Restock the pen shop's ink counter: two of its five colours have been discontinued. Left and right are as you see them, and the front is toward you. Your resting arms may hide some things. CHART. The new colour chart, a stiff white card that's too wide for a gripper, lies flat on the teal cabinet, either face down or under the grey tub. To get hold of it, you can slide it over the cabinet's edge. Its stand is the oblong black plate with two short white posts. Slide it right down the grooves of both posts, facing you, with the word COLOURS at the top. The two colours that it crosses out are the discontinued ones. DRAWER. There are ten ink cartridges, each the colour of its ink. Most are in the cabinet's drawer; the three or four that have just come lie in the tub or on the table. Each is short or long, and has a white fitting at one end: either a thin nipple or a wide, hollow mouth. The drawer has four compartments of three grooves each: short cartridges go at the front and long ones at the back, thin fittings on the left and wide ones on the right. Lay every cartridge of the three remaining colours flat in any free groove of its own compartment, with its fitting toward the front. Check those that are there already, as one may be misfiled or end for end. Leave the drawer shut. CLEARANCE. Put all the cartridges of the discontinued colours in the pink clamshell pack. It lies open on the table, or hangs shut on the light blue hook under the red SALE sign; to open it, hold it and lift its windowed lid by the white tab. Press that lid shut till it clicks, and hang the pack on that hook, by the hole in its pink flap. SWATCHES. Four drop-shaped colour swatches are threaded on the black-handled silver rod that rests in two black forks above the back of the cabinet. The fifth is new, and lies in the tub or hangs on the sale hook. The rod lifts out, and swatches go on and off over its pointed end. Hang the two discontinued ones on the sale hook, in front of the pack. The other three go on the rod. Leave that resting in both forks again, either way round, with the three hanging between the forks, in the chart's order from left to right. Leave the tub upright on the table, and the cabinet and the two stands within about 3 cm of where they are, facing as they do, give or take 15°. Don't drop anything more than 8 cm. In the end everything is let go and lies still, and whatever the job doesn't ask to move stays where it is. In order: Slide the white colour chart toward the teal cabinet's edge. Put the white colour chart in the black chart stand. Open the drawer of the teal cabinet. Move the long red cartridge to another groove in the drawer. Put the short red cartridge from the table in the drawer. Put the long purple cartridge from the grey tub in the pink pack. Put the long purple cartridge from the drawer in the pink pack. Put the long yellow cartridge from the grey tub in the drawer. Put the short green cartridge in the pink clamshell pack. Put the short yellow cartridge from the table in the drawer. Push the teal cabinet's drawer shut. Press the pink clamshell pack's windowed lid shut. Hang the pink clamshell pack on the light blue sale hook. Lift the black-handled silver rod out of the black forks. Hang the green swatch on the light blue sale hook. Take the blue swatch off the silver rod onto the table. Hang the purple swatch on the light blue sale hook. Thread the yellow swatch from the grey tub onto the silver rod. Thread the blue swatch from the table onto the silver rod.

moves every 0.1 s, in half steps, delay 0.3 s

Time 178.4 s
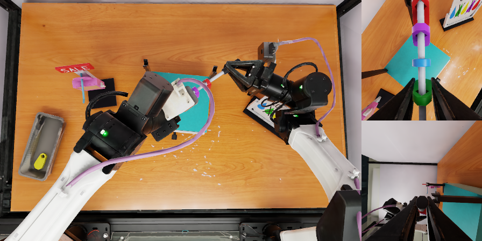C585 R531634296409499542499600500015 L499645269539588527556500417028

L450490466
L450492466
L442492464499502502500
L437494464497498501500
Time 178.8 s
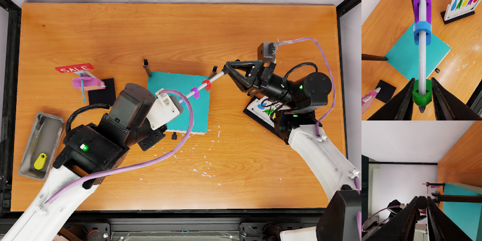C585 R531634296409499542499600499014 L490645264538589527558500419028

L432492480497480501500
L432490495497466501500
L421492509497446501500
L409496520497430501500
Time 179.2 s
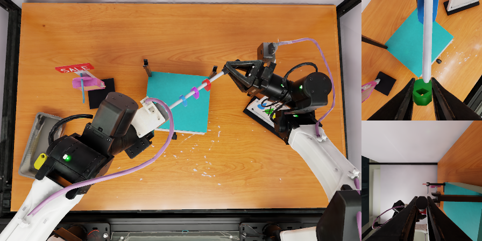C585 R531634296409499542498600498014 L482647260535590526561499420028

L394502524497416501500
L389498530502408501500
L394496533504410500500
L403494532507416499500
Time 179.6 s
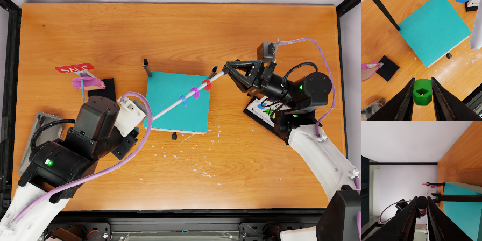C585 R531634296409499542498600498014 L470649260526592530578498437028

L413492530510422498500
L418492528512426499500
L426490527514434498500
L433490526514442498500
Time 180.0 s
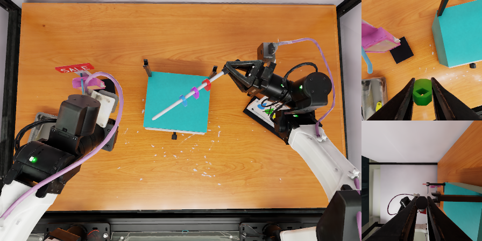C585 R531634296409499542498600498014 L455652264510593536597499474028

L450492532513460500500
L467492538512474499500
L483490532509486500500
L490492526506492501500
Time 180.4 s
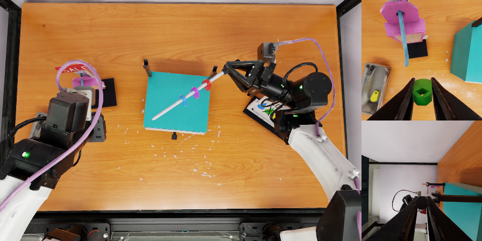C585 R531634296409499542499600499014 L445654266498592539600500505028

L493492519504494500500
L493488519506496501500
L494488517506498501500
L494488517
